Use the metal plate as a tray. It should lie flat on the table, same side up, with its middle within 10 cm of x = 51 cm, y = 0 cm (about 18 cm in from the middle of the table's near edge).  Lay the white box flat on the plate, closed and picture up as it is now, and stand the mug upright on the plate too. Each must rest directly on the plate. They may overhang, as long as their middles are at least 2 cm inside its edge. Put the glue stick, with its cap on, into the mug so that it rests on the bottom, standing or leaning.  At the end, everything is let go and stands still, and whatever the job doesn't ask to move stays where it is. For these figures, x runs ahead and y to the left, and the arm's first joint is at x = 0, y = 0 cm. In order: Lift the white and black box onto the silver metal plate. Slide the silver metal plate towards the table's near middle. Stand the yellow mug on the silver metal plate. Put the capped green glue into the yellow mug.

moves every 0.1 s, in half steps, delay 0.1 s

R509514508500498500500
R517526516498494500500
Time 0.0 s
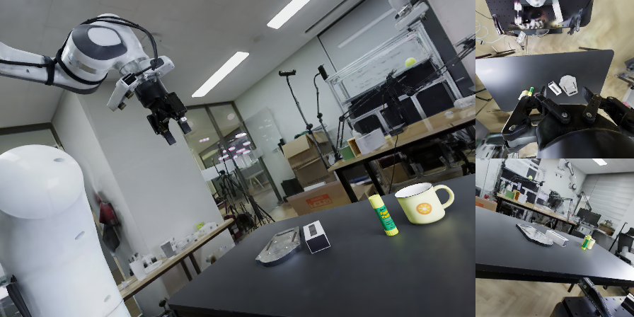C497 R477464419509598517435493576085e395406315

R536556534496490499500
R553580550494484499500
R568606565492478498500
R579620573490474500500
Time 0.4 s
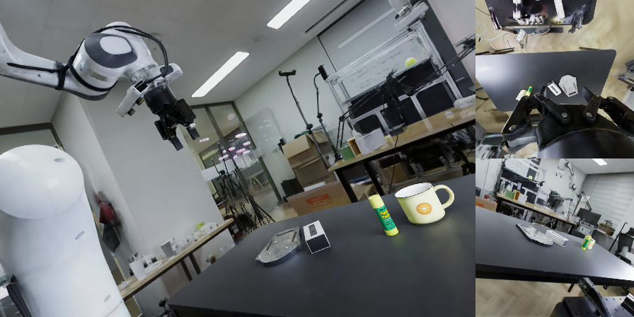C497 R480471423508598516432494573085e399403319

R586628579490472500500
R589630582490472500500
R591628584490472500500
R594624587490472500500
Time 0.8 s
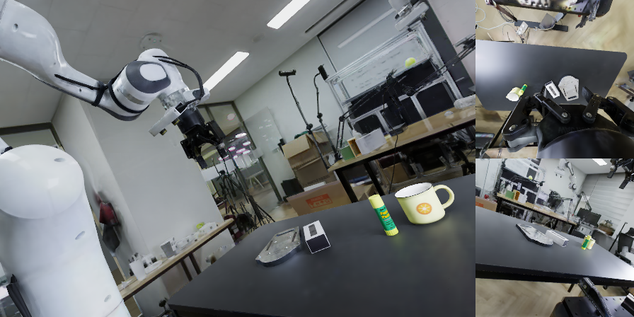C497 R490490432507599513424497565085e413396333

R596622589489472502500
R600622590489472502500
R602622590491472502500
R604624591492472500500
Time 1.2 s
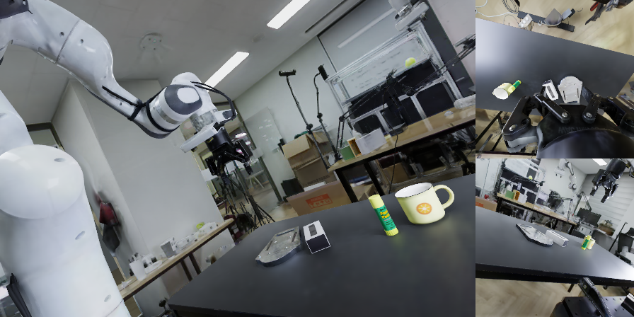C497 R501509443505599509417499555085e431394352

R604626591492472500500
R604628591492472500500
R605628593494472501500
R607628594494472501500
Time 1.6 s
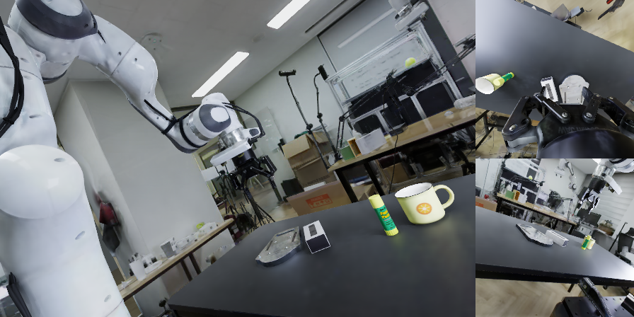C497 R512527454502600506410500544085e448401370

R608628592494472501500
R610630592494472501500
R608628590494472501500
R607628587494474501500
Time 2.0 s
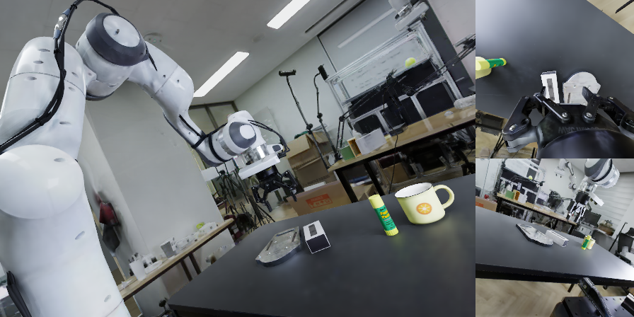C497 R524546465501600503405500532085e463414385

R594614577494478501500
R584600566496482501500
R564570548498488500500
R546544532498492500500
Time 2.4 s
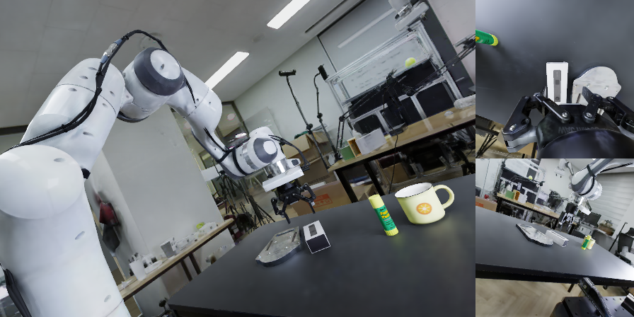C497 R534563475499600501403499524085e474431395

R533518517498494500500
R525500509
R520492504
R518490502
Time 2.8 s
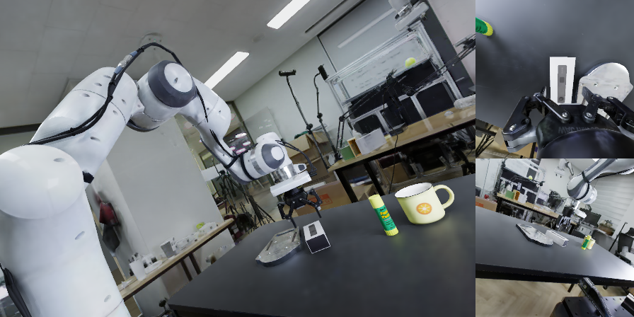C497 R537568478499600501403499522085e476438398

R516492501
R512496500
R508500500
R504502501
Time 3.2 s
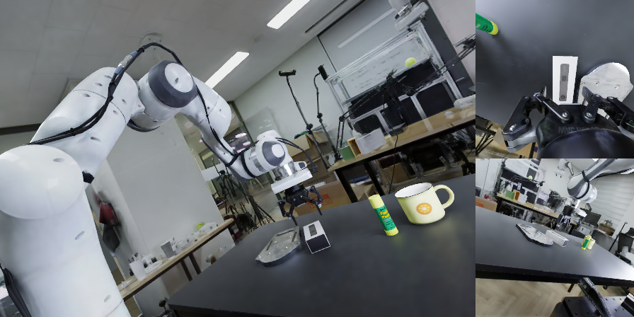C497 R539567478500600500402500521085e477438398

hold
hold
hold
hold
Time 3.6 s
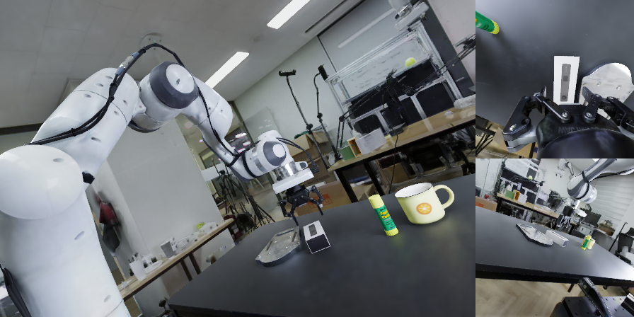C497 R539567478500600500402500520085e477439398

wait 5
R498506500
R496512501
R491520504
R490526508
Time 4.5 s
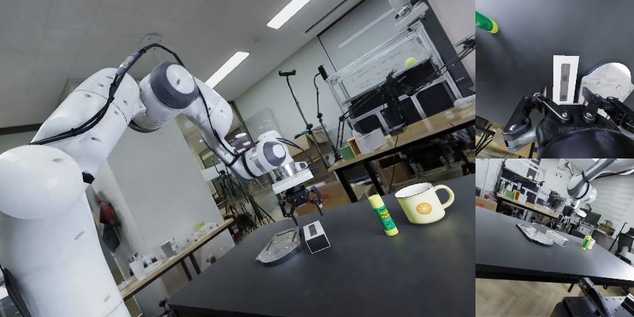C497 R539567478499600500402499520085e477439398

R490532508
R494536511
R500546512
R503554513
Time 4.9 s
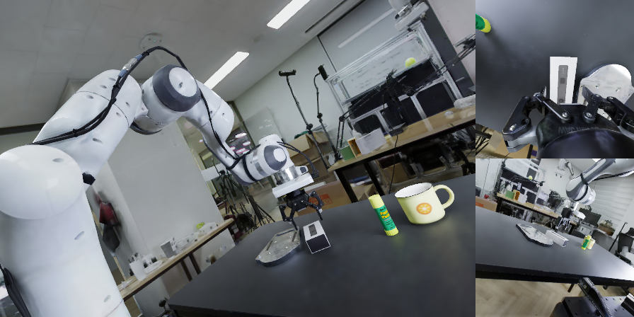C497 R537571478498600499402498520085e478441399

R508550512
R510544510503502495500
R510530510503502495500
R509516508503502495500
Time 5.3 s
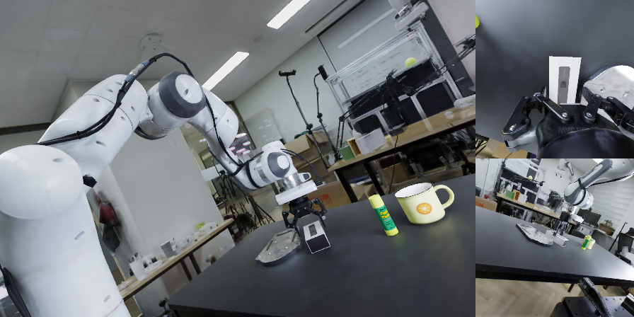C497 R536578478497600499402498520085e479445400

R509508508
R509504506
R507504506501502494484
R507506506501502494484
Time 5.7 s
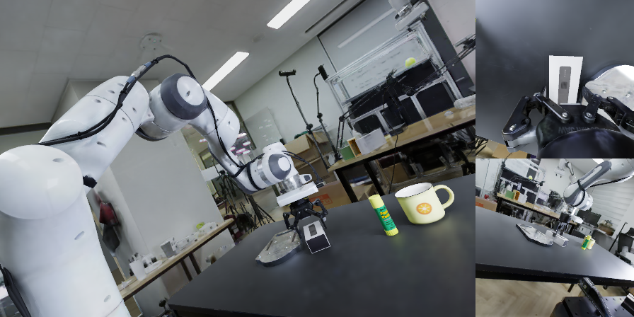C497 R536579478497600499402498520085e479446400

R505506503501502496460
R502506500501502496460
R500504500498500498460
R498504500498500498460
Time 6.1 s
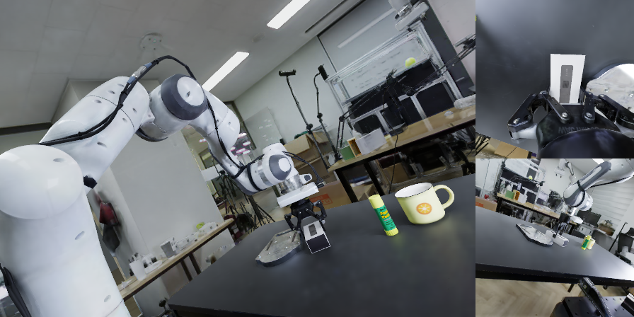C497 R537579479499600500402499520065e479446400

R496496497498500500460
R495488495500500500460
R495472495
R495456495
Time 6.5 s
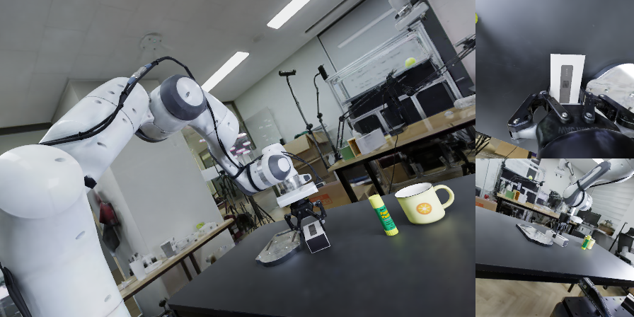C497 R537579479500600500402500520065e479446401

R495438495
R493424493
R490434488
R483450482
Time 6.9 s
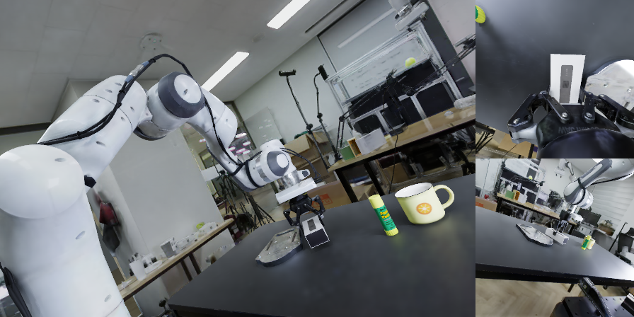C497 R539575480501600502402501520065e478445400

R480466479495500505490
R480478478495500505490
R483482482
R488486489
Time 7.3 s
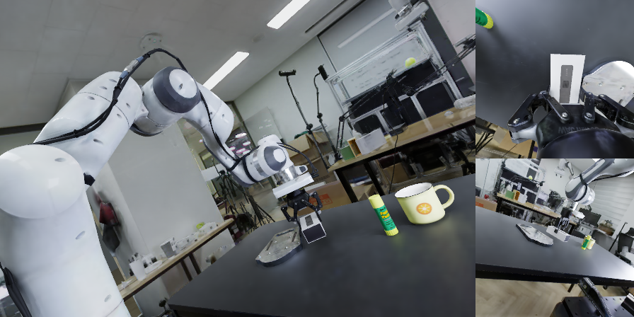C497 R538570479501600500402501520065e477441399

R493492494
R496496499
hold
R501502504
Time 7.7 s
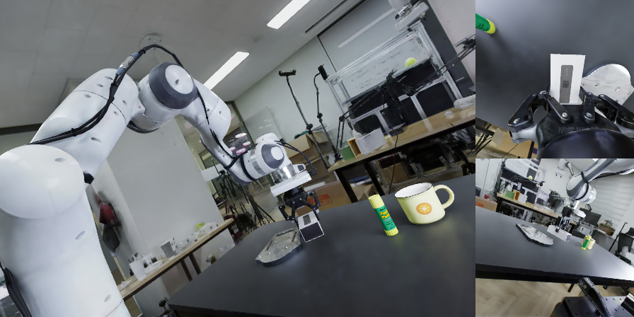C497 R537568478500600499402500520065e476439398

R503504505
R503504505
R504504503
R504504503
R503504505
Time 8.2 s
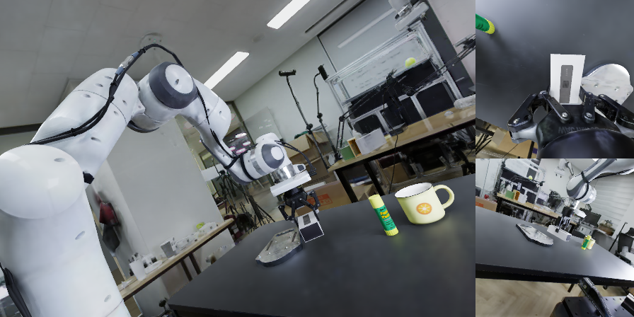C497 R537568478500600499402500520065e476439398

R501504504
R501504504
R501504504
R503504505
R503504505
R503502505
R503502505
R503500505
R488500510502480500490
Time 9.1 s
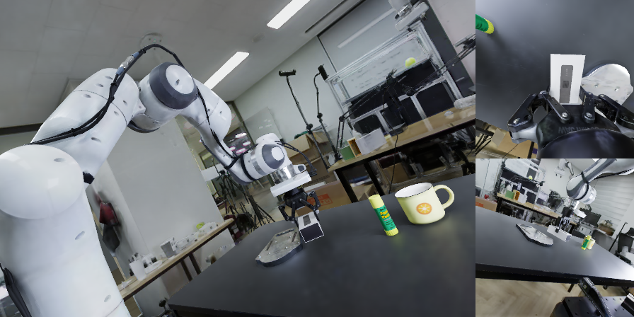C497 R537569478500600499402500520065e477439398

R471500512502460500490
R450500516500434500490
R438498514500416498490
R429498510500406498490
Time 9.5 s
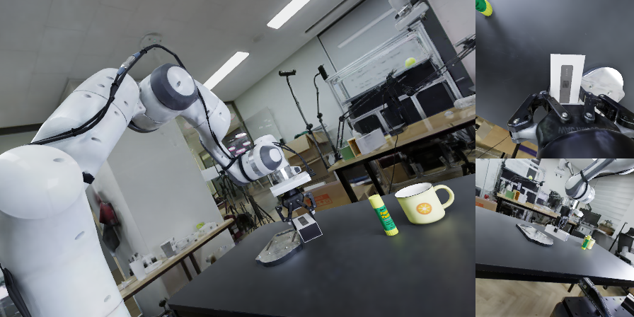C497 R532569481499600500400499501065e476439399

R425496507501402496490
R426494503501400496490
R424490501501400496490
R423488498501398496490
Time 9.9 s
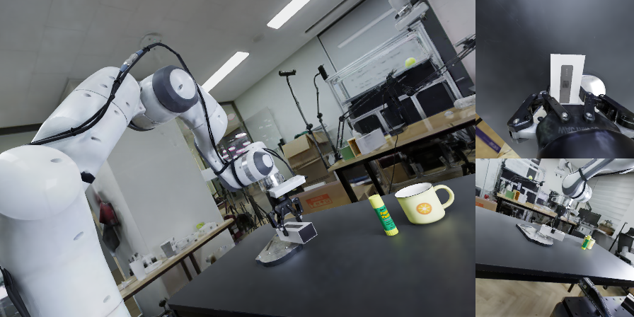C497 R522570485498600500411498455065e476439399

R423486498501398496490
R423488498501402496490
R421490498501404496490
R429502498501432496490
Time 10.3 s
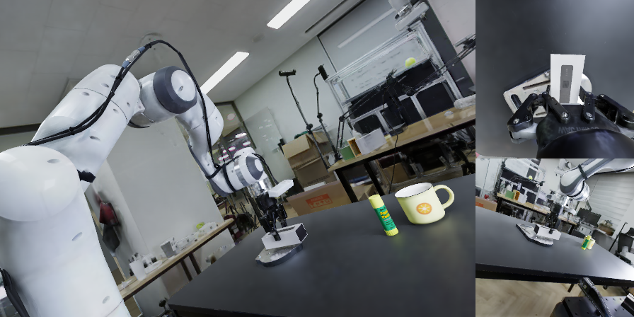C497 R510570489498600500442499419065e476438398

R436512495501458496490
R459516490501478496490
R476520487501486496490
R488516487501490496490
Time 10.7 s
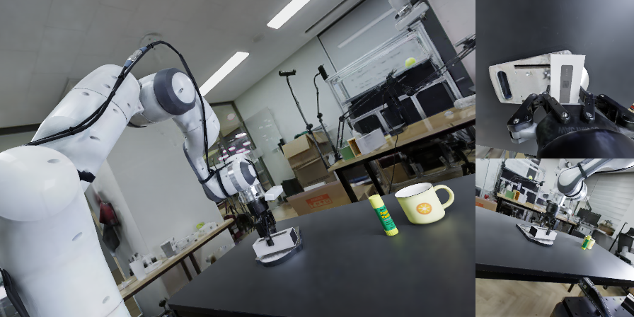C497 R502572490498600499459499409065e475437399

R496512489501492496490
R498508489501492494490
R500504490501494494490
R500504490501494494490
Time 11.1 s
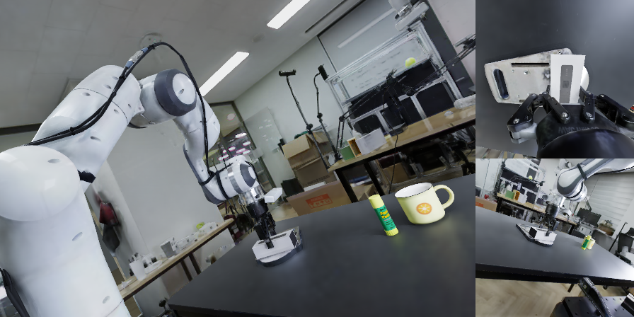C497 R501574490498600499460498408065e475438399

R500504490501494494490
R498504489501494496490
R498500489
R498500489
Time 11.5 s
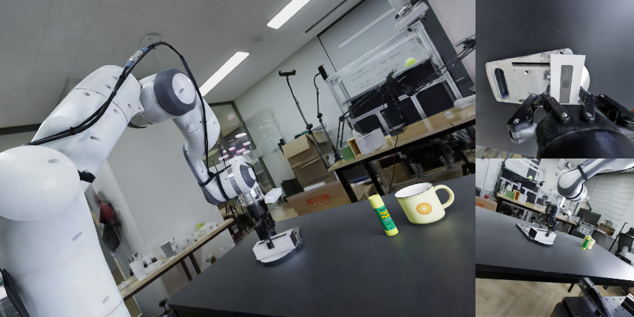C497 R501574490499600501462500408065e475438399

R498502489
R498502491
R500502492
R499502496
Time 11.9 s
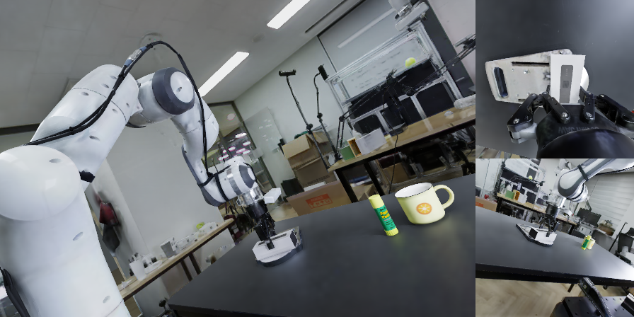C497 R501574489500600500463500407065e474437399

hold
hold
hold
R500500500500502500519
R500500500500502500519
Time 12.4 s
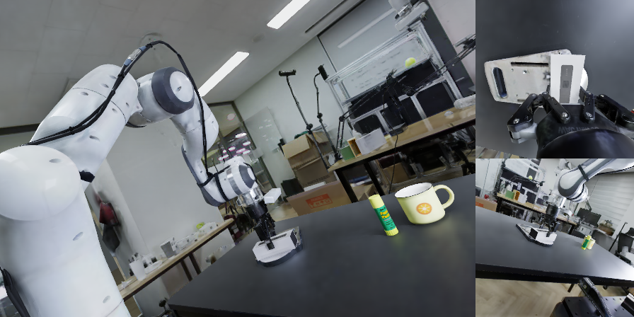C497 R501574488500600500463500407065e474437399

R498500498500502500519
R498496500500502500512
R499474504
R499454506
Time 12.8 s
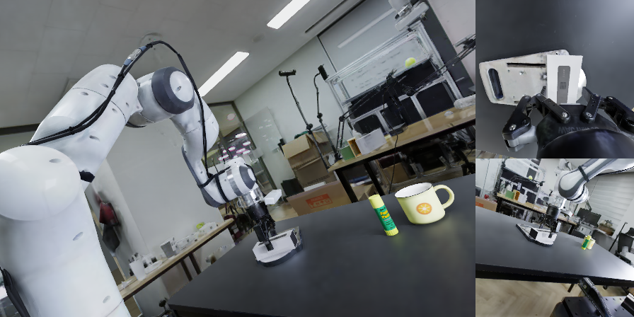C497 R501575487500600499463499407084e474436399

R495416515
R491382523502506500500
R476386568504510503485
R465404609504516503485
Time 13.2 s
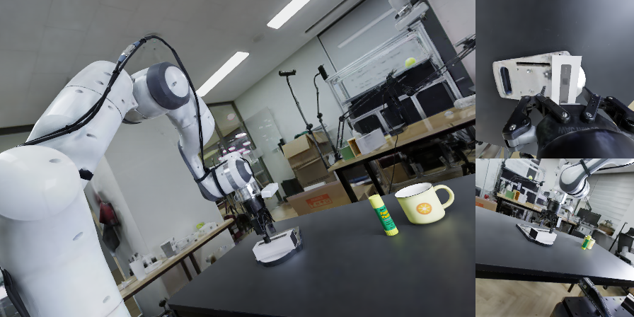C497 R501567490501600500463501407083e472433398

R458452646505520503478
R455496670505522503488
R458542675505522503480
R467576669505524505488
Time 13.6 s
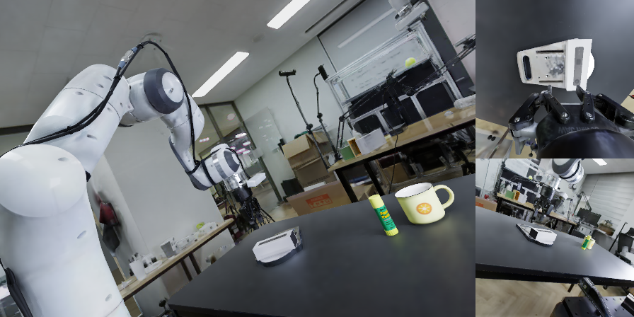C497 R495556506503600503458504409059e467435403

R482600635505520505488
R495610605505518505500
R506590571503514505500
R513562548503512505500
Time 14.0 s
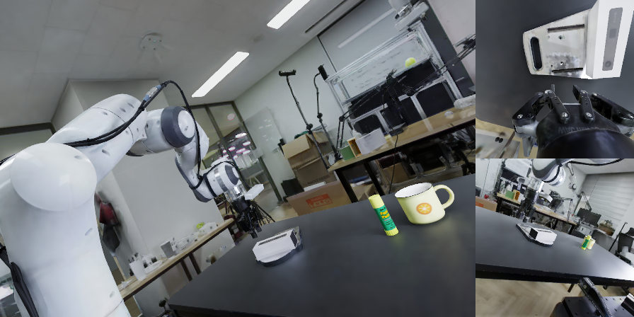C497 R490568522503600504452505412046e464452413

R513530535503510505500
R511506527502508502500
R506496522502508502500
R500494518502506502500
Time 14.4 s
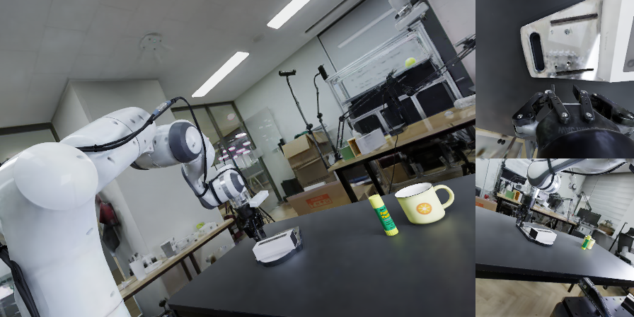C497 R491575525503600505450506413046e463461416

R499496516499506504500
R499498514499506504500
R499500514502506502500
R501500513
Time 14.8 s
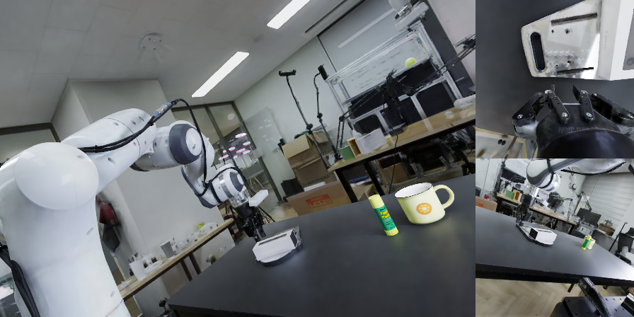C497 R491574526502600504449505414046e463462416

R503500507
R503498505
R504498503
hold
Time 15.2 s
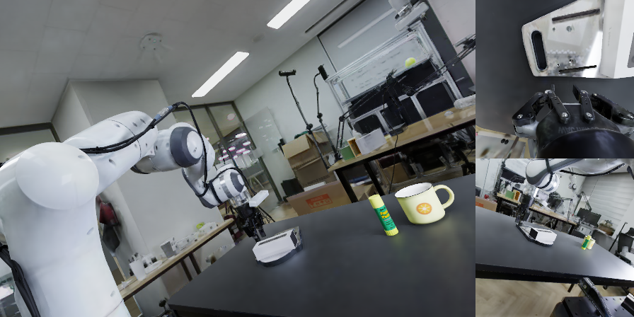C497 R491574528502600505448505415046e463464417

hold
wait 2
R502506500500500500490
R503514505502500500490
R505526507504500499483
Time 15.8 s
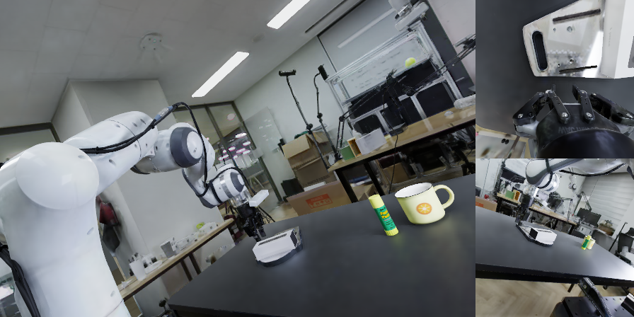C497 R492575528502600505448506415040e463464417

R504536509504500499490
R504540511504500499493
R504540511
R503532513
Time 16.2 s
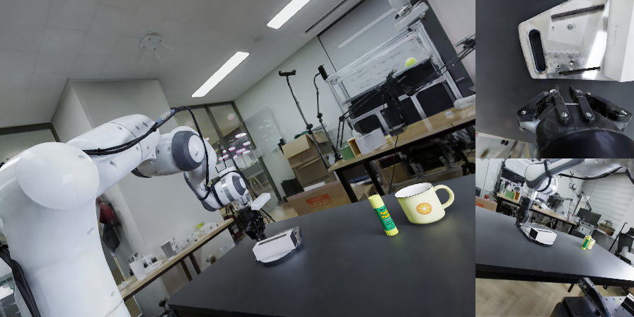C497 R492579527502600505447505415026e462467417

R505524513
R513514507
R520506502
R531500498504502499500
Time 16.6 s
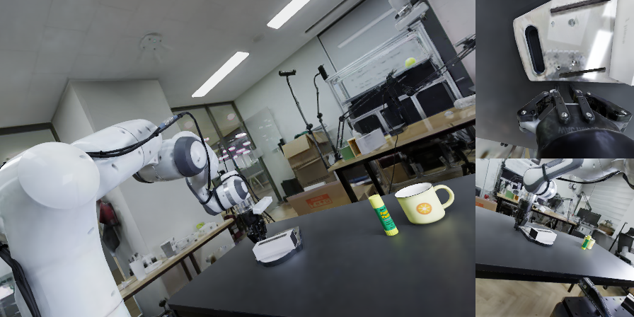C497 R492583528502600505447506415026e462470418

R537496497504506499500
R546494495506514501500
R550494494508520502500
R559496492508526500500
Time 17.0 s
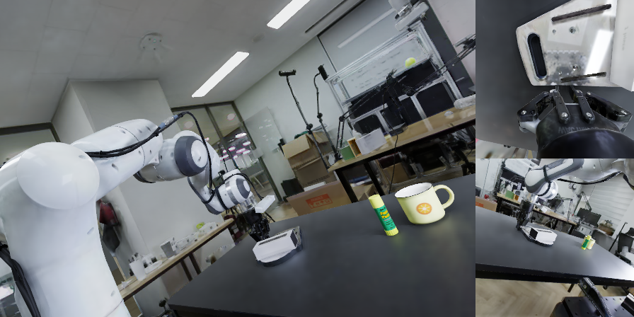C497 R495582527503600506445506417026e463471417

R566498487506528499500
R567498481506528499500
R566500479504528501500
R564500476504528501500
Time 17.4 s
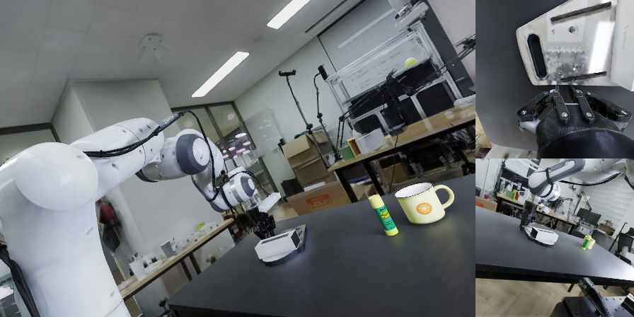C497 R502582526503600508434509426026e465471416

R564500474504528501500
R563502470504530501500
R564502468502530502500
R563502464502530502508
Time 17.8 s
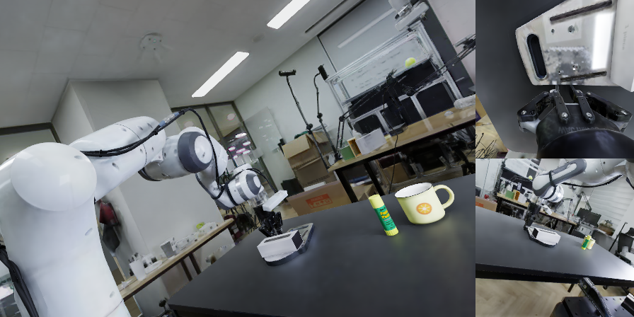C497 R510582524504599510424509436026e467471415

R563502460499530504508
R562502458499530504513
R563502454499530504507
R560504449497530505513
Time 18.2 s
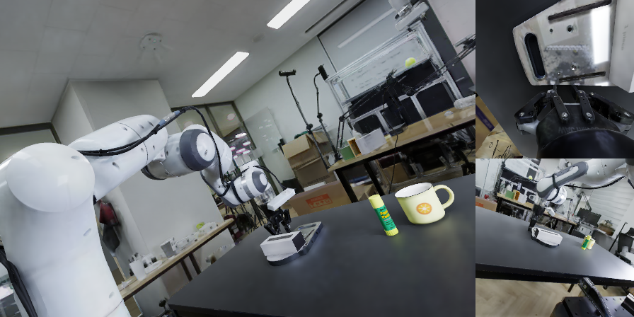C497 R517582520503599510415508448039e470471413

R558504447495530505507
R555506440493532507515
R554506436493532507510
R551506433491530506516
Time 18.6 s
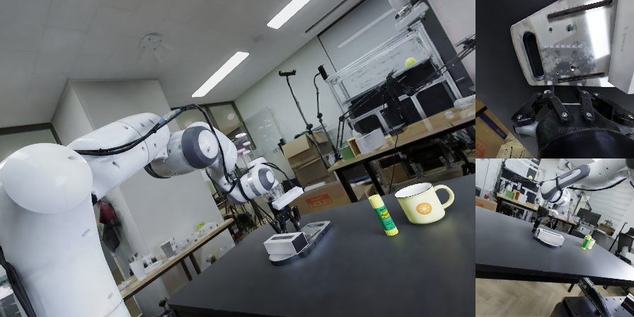C497 R525583515503600509408506461053e473471412

R549506429489530506508
R544506423487530505513
R540504423487530505505
R537502418489530506500
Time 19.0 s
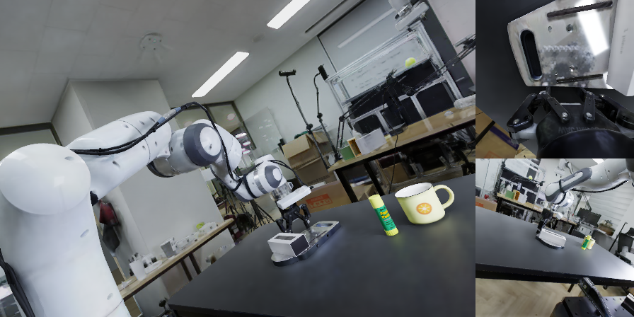C497 R531584509502600506404503473067e475471410

R534500415489528506500
R529498410491528504500
R526496403491528504500
R521494400493528505500
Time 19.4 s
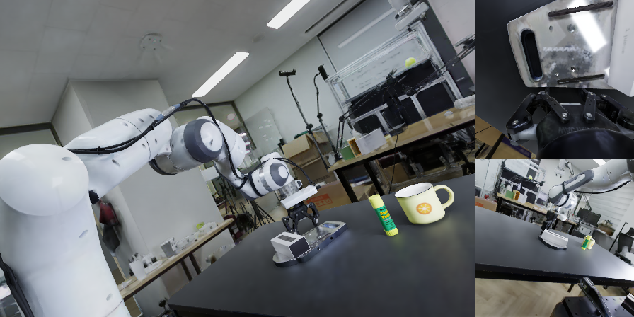C497 R537585502501600503401501489070e477469408

R519494400495528503500
R513492398495528503500
R509492396495528503500
R503492395495528503500
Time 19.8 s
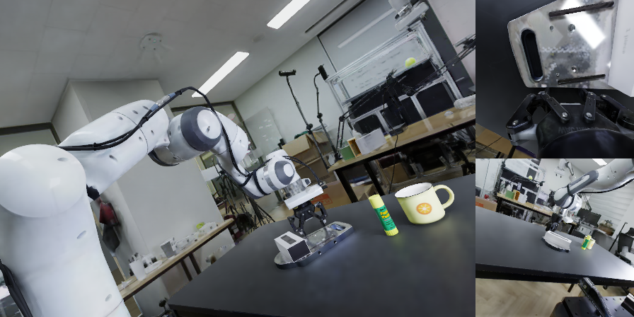C497 R542585493501600502400501504070e480464406

R499492394495528503500
R495492395495528503500
R491490394497528504500
R487490395497528504500
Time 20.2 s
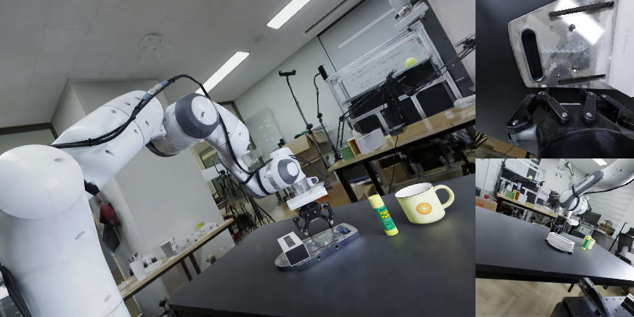C497 R545585484501600501401501516070e481458403

R483490394497528505500
R479490394497528505500
R475490395497528505500
R473490394497526504500
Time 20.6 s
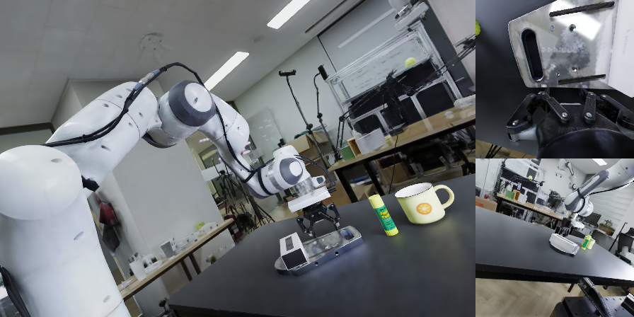C497 R546585473501600501405501532070e482451400

R468490395497526504500
R464490397497526504500
R460490396497528504500
R458490406497524505500
